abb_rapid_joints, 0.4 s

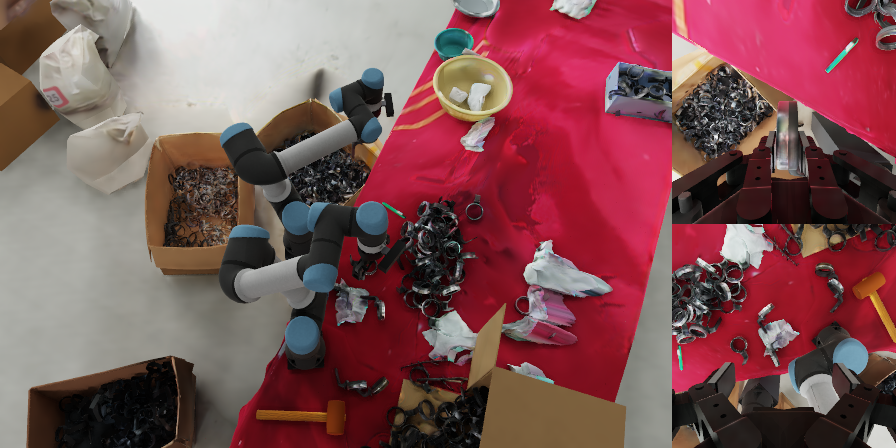R joints -194 -115 68 -45 -90 28, 226 -149 1321, 4 -2 -100, -66 -75 -1, 85. L joints -155 -104 101 -86 -90 25, 296 512 1077, 0 0 -100, 0 -100 0, 19. Camera 98 -733 2726, 2 46 -89, 100 -7 -1
T_ROB_R: MoveAbsJ [-193.8,-114.8,67.9,-45.4,-90.4,27.5], vmax, fine, tool0;
T_ROB_R: g_MoveTo 84.9;
T_ROB_L: MoveAbsJ [-155.4,-104.2,100.8,-86.4,-90.2,24.6], vmax, fine, tool0;
T_ROB_L: g_MoveTo 18.6;

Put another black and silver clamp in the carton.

T_ROB_L: MoveAbsJ [-149.4,-93.2,100.1,-96.8,-90.2,30.5], vmax, fine, tool0;
T_ROB_L: g_MoveTo 0.0;
